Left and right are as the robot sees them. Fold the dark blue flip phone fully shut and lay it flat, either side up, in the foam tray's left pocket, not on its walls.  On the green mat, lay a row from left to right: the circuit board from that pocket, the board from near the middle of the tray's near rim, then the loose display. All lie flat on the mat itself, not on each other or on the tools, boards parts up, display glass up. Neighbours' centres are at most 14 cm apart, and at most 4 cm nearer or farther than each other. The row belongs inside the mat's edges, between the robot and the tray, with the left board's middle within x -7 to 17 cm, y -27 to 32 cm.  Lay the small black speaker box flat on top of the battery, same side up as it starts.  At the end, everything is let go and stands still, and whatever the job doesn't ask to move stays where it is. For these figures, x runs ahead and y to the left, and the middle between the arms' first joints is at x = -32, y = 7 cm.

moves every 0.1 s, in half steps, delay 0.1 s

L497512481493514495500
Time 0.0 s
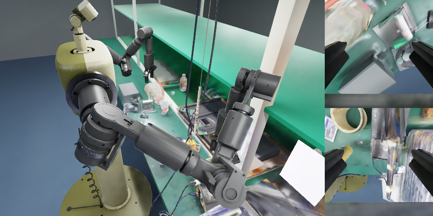C534 R553646375498600499534500406080e535609331 L476660571498600497465496406078e431626583

L491528462488530493500
L484550438478548489500e440532521
L479562416470566484500e421542520
L476566413466570482500
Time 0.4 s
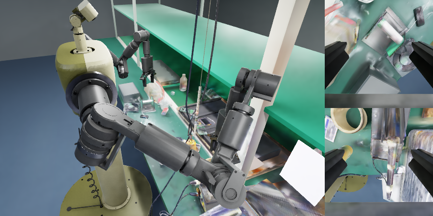C534 R553646375498600499534500406079e535609331 L474668559504598481433489426078e423632584

L477566411466570482500
L477564411467570480500
L476564413467570480500
L475564412466570482500
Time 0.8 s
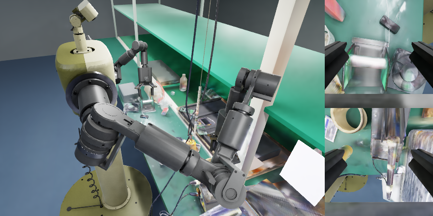C534 R553646375498600499534500406079e535609331 L471681540502589455403490477078e413641581

L475566411468568483500
L481552430477550489500
L484536448483534493500
L491518475491518496500
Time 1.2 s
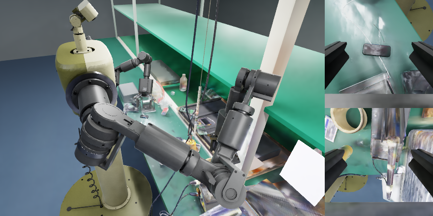C534 R553646375498600499534500406079e535609331 L467692525489580441402500518078e411646577

L494506493
L496504499
L496504500
L496504500
L496504499
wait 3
L501518496500500500495
L503536493500500500495
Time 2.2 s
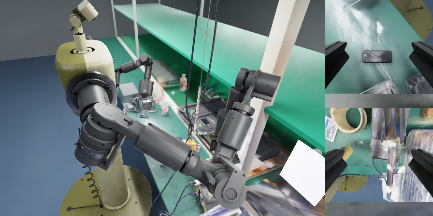C534 R553646375498600499534500406079e535609331 L467694523488579440402500520078e411648575

L502546490500500500495
L501552492
L500538496500500500494
L499522497500500500495
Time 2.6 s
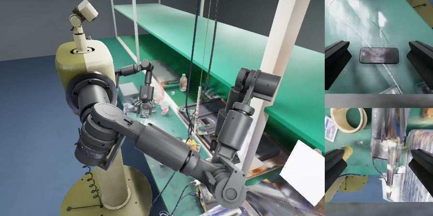C534 R553646375498600499534500406079e535609331 L467703522488579440402500520072e410650573

L500510500500500500494
L500502500499500502494
L500500500500500500495
L500500500500500500494
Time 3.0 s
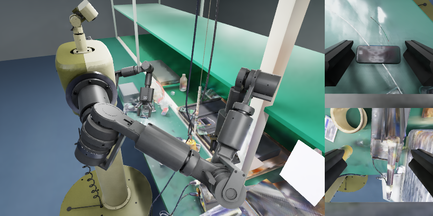C534 R553646375498600499534500406079e535609331 L467705521488579439402500520062e409650572

L500502500500500500494
L500500500500500500495
L500500500500500500494
L500500500500500500494
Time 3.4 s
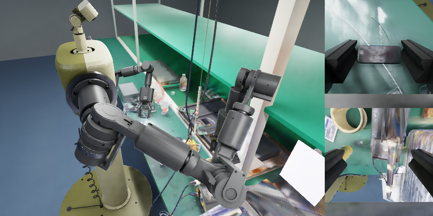C534 R553646375498600499534500406079e535609331 L467705521488579439402500520057e409650572

L500500500500500500495
L500500500500500500495
L500500500500500500507
hold
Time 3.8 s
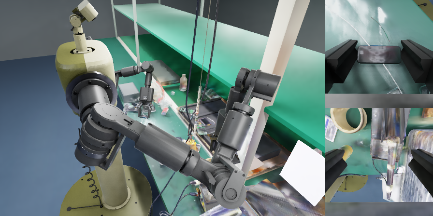C534 R553646375498600499534500406079e535609331 L467705521488579439402500520057e409650572

hold
hold
L500478500
L501456498
L523440468498492499500
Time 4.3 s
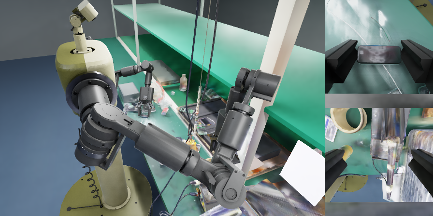C534 R553646375498600499534500406079e535609331 L467701521488579439402500520057e411650571

L543428440498484499500
L557452415494478498500
L567482402494474498500
L569496398494472498500
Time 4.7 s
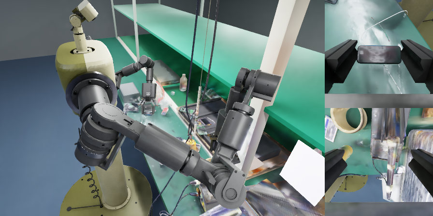C534 R553646375498600499534500406079e535609331 L479690504499577436400500503057e416652564

L571500397493472495500
L570502399494470498500
L571500397494470498500
L570500399494472498500
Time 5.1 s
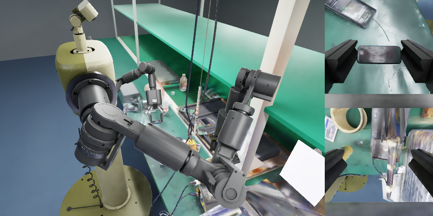C534 R553646375498600499534500406079e535609331 L495690482515574435402502479057e420657548

L569500396494470498500
L569500398494470498500
L569500398494472498500
L570500399494470498500e516496444
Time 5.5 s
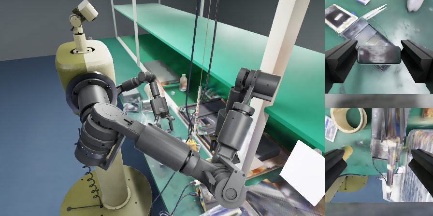C534 R553646375498600499534500406079e535609331 L510691460531571437410501457057e422659531

L569500396493470495500e518492454
L570502401495474496500
L569498403494474498500
L551496426497480497500e525482458
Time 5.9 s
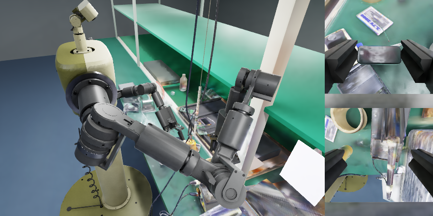C534 R553646375498600499534500406079e535609331 L526691439546568442422500438057e426657519

L533498449499488497500e527484491
L516500481
L504498495
hold
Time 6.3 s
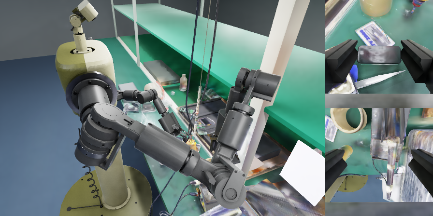C534 R553646375498600499534500406079e535609331 L529692432549567444425500434057e429655513

hold
L511508489
L523514479
L539522466
L550528455e572452520
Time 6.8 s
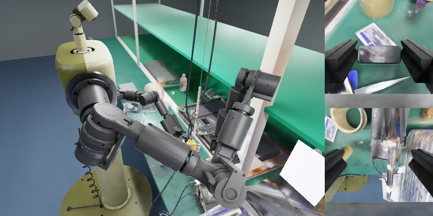C534 R553646375498600499534500406079e535609331 L534695428549567445425500433057e434652513

L539526466
L529522481
L514520491
L506516496
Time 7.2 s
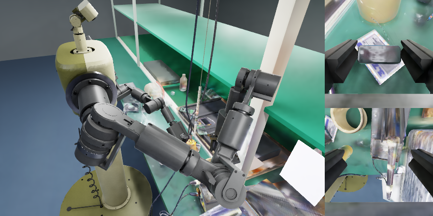C534 R553646375498600499534500406079e535609331 L541700422549567445425501434057e443645516

L501510498
hold
hold
hold
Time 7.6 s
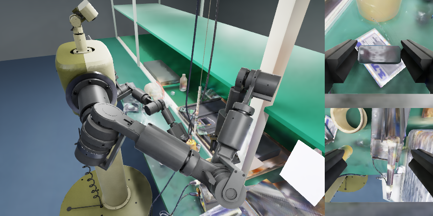C534 R553646375498600499534500406079e535609331 L541701422549567445425500434057e444644516

L500500500499498502516
L500498500499498502516
L500498500500500500513
hold
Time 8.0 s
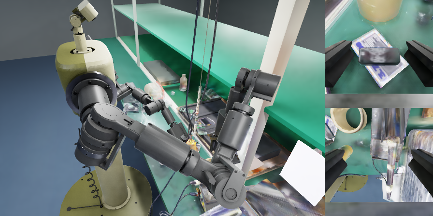C534 R553646375498600499534500406079e535609331 L541701422550567445426500433071e444644516

L500474500
L500448500
L502416518500498500500
L503392536501494503500
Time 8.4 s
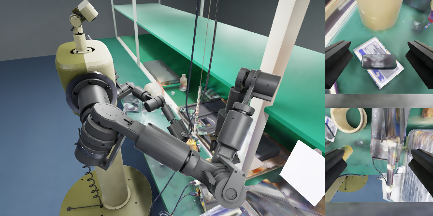C534 R553646375498600499534500406079e535609331 L541690423550567445426500433071e445643518

L506426578504486506500e498504521
L507470617506478507500e485518533
L505496633506474511500
L507504634506476511500
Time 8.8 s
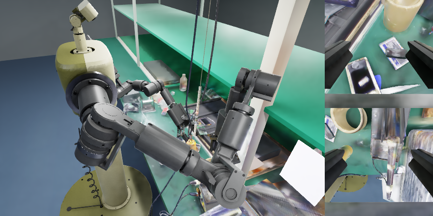C534 R553646375498600499534500406079e535609331 L542680445553572454436498423071e445644526

L508504632505476509500
L507502634505476509500
L507502634507476509500
L509502635507474509500
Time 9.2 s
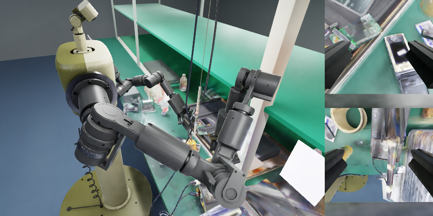C534 R553646375498600499534500406079e535609331 L544681474555577468452498413071e443645537

L507502634504474510500
L508502632504476510500
L507502630507476509500
L506502631507476509500
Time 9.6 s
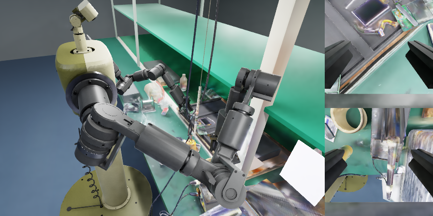C534 R553646375498600499534500406079e535609331 L545682503554582482469499405071e443643546

L506500599503482508500e503482542
L504500566502488505500
L502500533502494501500
L501498509
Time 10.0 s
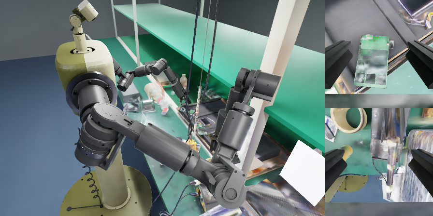C534 R553646375498600499534500406079e535609331 L546682519552585489479500402071e443640553

hold
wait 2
L493502501497512501500
L488506504497524503500
L483508506496532505500
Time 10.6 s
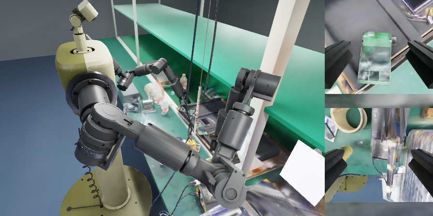C534 R553646375498600499534500406079e535609331 L544683519550585483470499405071e442639556

L480508507494538504500
L484516507494530504500
L490526504497520503500
L493528501497510501495
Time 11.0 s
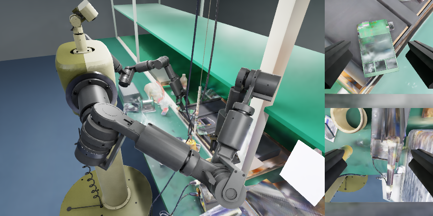C534 R553646375498600499534500406079e535609331 L541686520542586470448495415071e441636563

L497524501497502501495
L500512500500500500495
L500502500500500500493
L500500500500500500493
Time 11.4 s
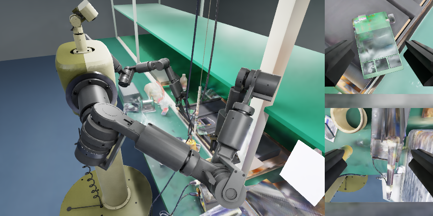C534 R553646375498600499534500406079e535609331 L541689521541586469447494415065e440637563

L500500500500500500493
L500500500500500500493
L500500500500500500493
L501500498500500500493
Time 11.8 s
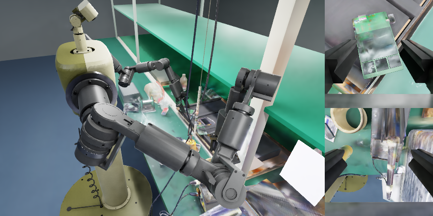C534 R553646375498600499534500406079e535609331 L541689521541586469447495415057e440637563

L500500500500500500495
L500500500500500500495
L500500500500500500507
hold
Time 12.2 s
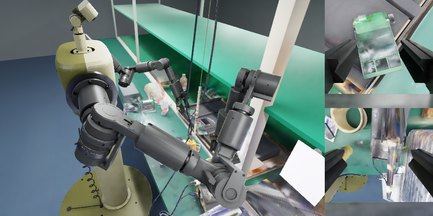C534 R553646375498600499534500406079e535609331 L541689520541586469447494415057e440637563

hold
hold
L498484499
L498466499
L467460491502482501500
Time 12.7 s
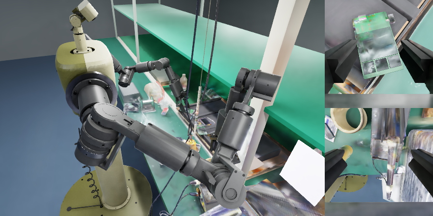C534 R553646375498600499534500406079e535609331 L541686520541585469447495415057e439638562

L436458483503462503500
L411484480507450505500
L401502478507440503500
L398522475507444503500
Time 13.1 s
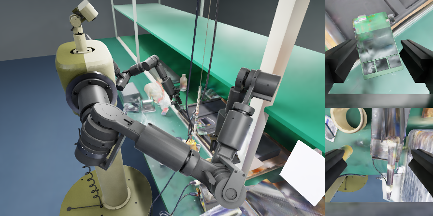C534 R553646375498600499534500406079e535609331 L524681516548587489484496401057e433646555

L402534476506448500500
L419566476504466495500e413576411
L435596480503484493500e375574435
L451588487500492494500
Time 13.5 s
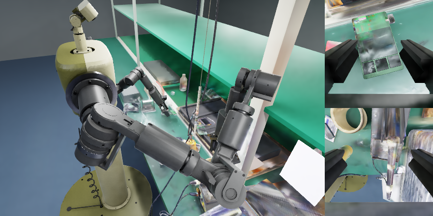C534 R553646375498600499534500406079e535609331 L506694512551586506512500401057e419660541

L468570494501500496500
L486544499e440520472
L494528500e455516456
L497514497
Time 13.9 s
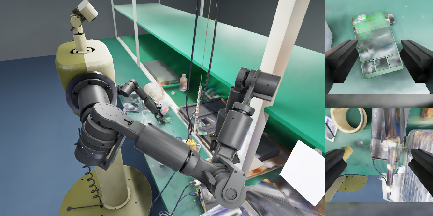C534 R553646375498600499534500406079e535609331 L502705511552585506512500401057e405665537

hold
hold
hold
L500500500501500498516
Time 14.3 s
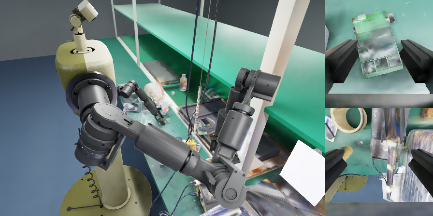C534 R553646375498600499534500406079e535609331 L502705511552585506512500401057e403666534

L500498500501500498516
L499498502500500500513e488504471
Le486504464
L499476497498500510500
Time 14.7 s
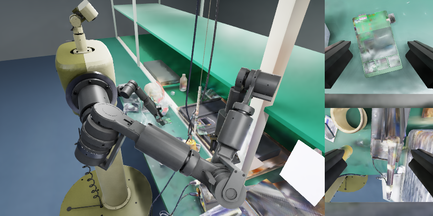C534 R553646375498600499534500406079e535609331 L502705511552585506512500401071e405665532

L499452497499502519500
L506448479503534520500
L511454461506566522500
L513472458509576516500
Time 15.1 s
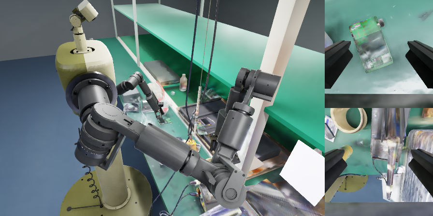C534 R553646375498600499534500406079e535609331 L502696506539592498486503401071e419661532

L516486455509584510500
L514492454507586509500
L514492454507584509500
L513494451510586508500
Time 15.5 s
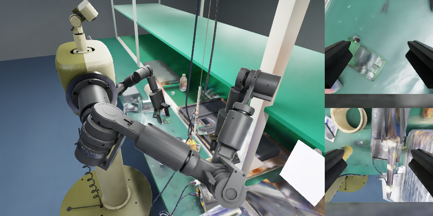C534 R553646375498600499534500406079e535609331 L504695498523596485428507431071e435650540

L516492448509588504500e568440514
L515494446510588502500e562440501
L518494445512590498500
L517494440511590494500
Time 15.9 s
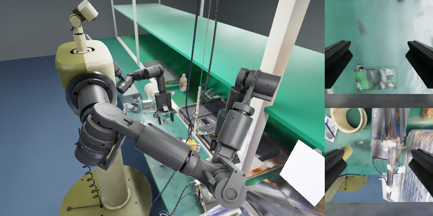C534 R553646375498600499534500406079e535609331 L507694489509598485401508493071e449637542

L517494440512590492500
L518494438513592490500
L515496439511592487500e521480442
L515498439510590487500e510494442
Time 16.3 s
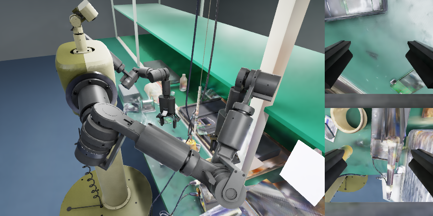C534 R553646375498600499534500406079e535609331 L511694479508599491421512560071e457628536

L515498435510590485500
L514498437511592483505
L514498437509592482505e484526444
L513500436507588481505e475538445
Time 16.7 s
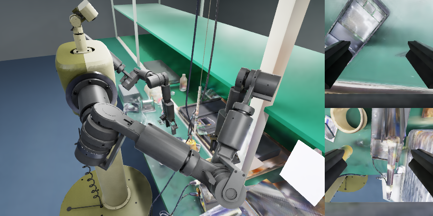C534 R553646375498600499534500406079e535609331 L514694469515599495479508597073e458627527

L513500436507586481500
L511498446504566484500
L507498455502544490500
L503498471500524496500
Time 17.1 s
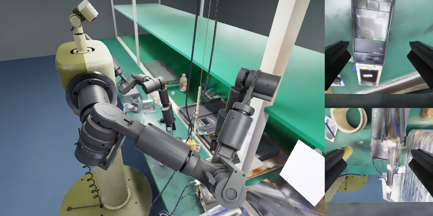C534 R553646375498600499534500406079e535609331 L516695462522597493528501596074e456631522

L499496480496506499500
L498494482
L500494483
L500494483
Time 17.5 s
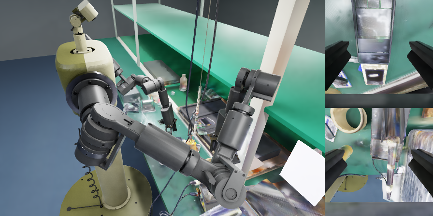C534 R553646375498600499534500406079e535609331 L516695462522597492529501596074e455632521

L500496483
L500496489
L500498494
hold
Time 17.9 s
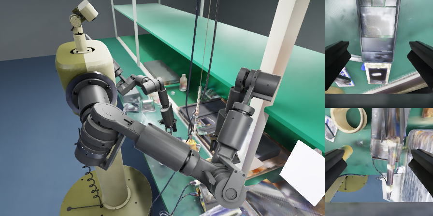C534 R553646375498600499534500406079e535609331 L516695460522597491531502595074e455632520

hold
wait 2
L496522500501500503500
L491546501
L492544499501500503496
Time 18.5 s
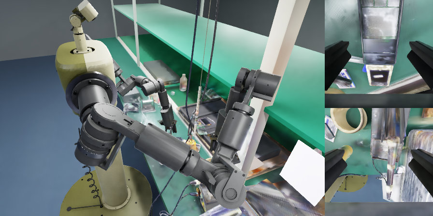C534 R553646375498600499534500406079e535609331 L515699459521597491531502595074e454634519

L494536500
L497518501500500500495
L497504501500500500489
L500500500500500500489
